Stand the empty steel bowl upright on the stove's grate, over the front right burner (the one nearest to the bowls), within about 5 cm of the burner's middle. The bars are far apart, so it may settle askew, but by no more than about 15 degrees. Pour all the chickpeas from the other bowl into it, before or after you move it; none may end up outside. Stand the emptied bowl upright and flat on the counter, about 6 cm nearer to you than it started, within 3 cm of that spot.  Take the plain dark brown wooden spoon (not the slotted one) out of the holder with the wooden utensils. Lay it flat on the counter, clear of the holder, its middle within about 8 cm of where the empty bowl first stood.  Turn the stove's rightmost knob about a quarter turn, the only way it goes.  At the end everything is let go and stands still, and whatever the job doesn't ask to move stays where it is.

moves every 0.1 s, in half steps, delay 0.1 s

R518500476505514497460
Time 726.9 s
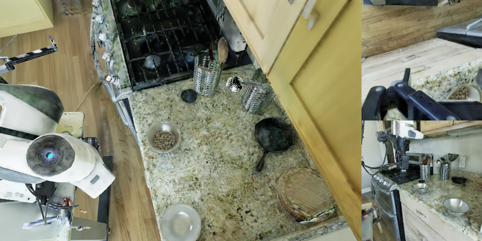C564 R437677299488597522497478597087e329582299

R535500451511528491460
R552502432516540487460
R561504421520546485463
R567508417520548485472
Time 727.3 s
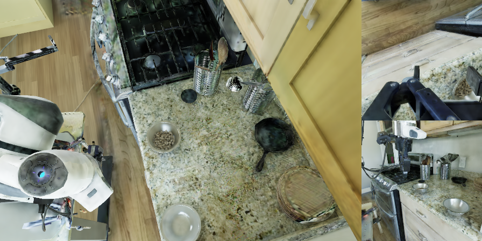C564 R441678294495596527507473596060e330582298

R569512417520548485482
R571516419519548487491
R572522417519546487500
R554516438513534490500
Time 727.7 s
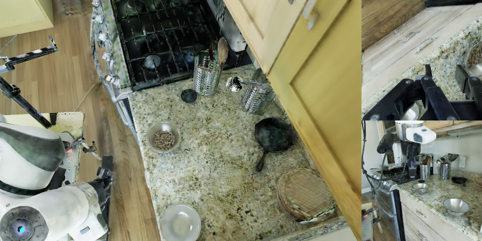C564 R449680282510593536527463589037e334581297

R554522438513532490500
R557526435513534487500
R549520445511526491500
R550530437511528491500
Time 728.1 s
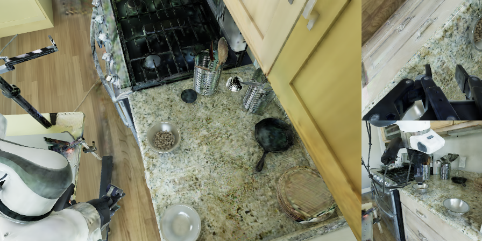C564 R456684274521589540541455579037e341580296

R557536435512530489500
R553532443510526488500
R554544441509526489500
R559550439509528489500
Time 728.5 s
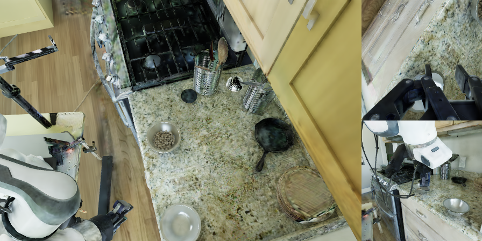C564 R462689267532585541550448569037e349579294

R556548443509526489500
R557556438509526489500
R557562435508528491500
R555562437506526490500
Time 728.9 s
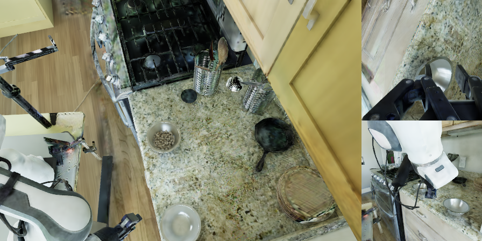C564 R468696260542580542557441557037e360579293

R545550449502518494500
R541544454501516496500
R539534460501514496500
R536530463501514493500
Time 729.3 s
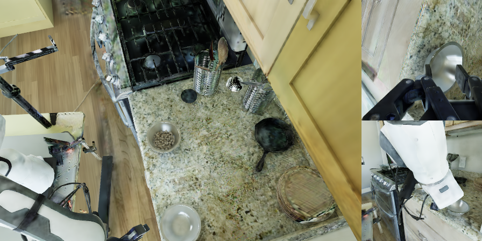C564 R473704254549578540561437548037e372580293

R531526466501512493500
R527522471501508493500
R523516472501506496500
R522512474501506496500
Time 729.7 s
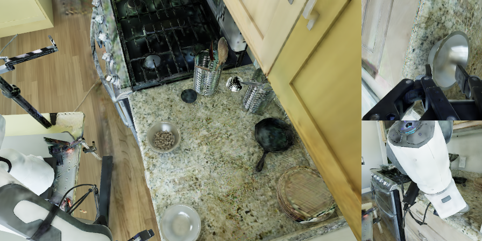C564 R476708251553576537563436543037e379582293

R522510477502506494500
R521510478504506493500
R517510480504504493500
R514504483502502494500
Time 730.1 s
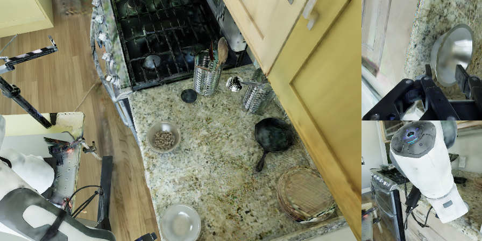C564 R478711249555576536564435540037e383583293

R512500486
R510494488
R511492491502498494500
R511492491502498494500
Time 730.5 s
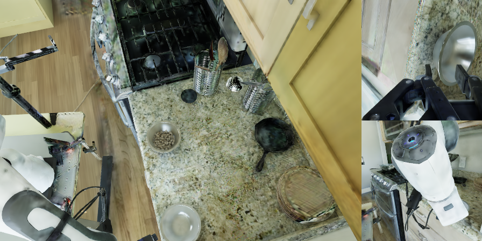C564 R478712249555576535565435540037e384584293

R509492489502498494500
R506494490
R504498493
hold
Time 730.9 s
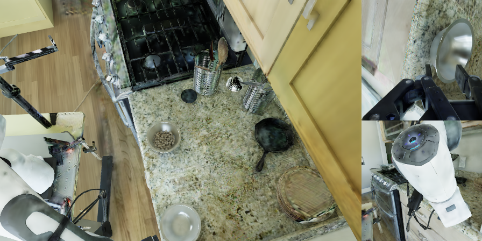C564 R479711248556574536563433540037e385584293

hold
hold
hold
hold
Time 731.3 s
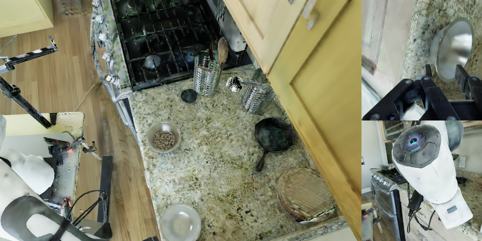C564 R479711247556574536563433540037e386585293

hold
R518520510
R531538516
R531540516
R534550518
R534548515
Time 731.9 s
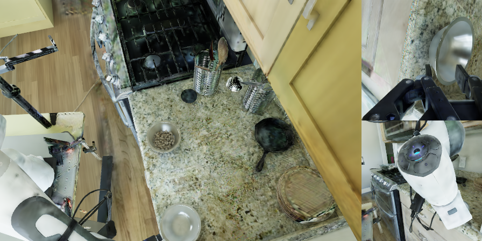C564 R482714249557573537562432539037e389586293

R532542514
R525532511
R521526510
R516520508
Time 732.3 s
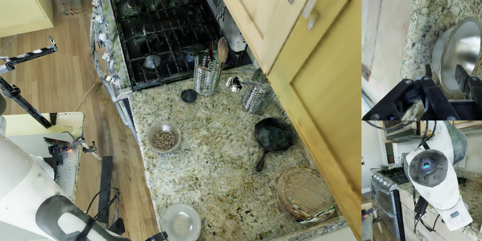C564 R486720251557574537562432539037e396589294

R516518508
R515518510
R515518510
R514518512
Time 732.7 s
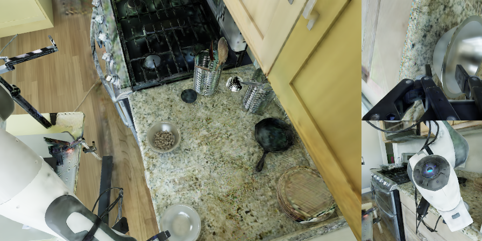C564 R488722251557574537562432539037e398591294

R514518512
R511512509
R506508505
R505504504
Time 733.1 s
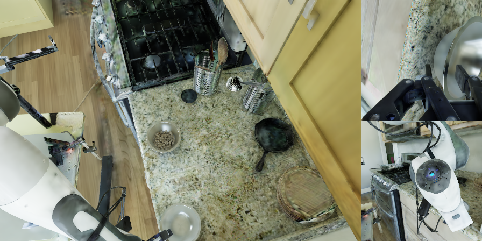C564 R490724252557574537562432539037e400592294

R503502503
R502502504
R502502504
R502502504
R500502503
hold
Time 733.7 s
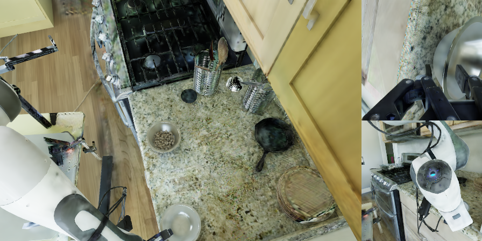C564 R490724253557574537562432539037e401593294

hold
hold
hold
R500502497499502502462
R500502497499502502462
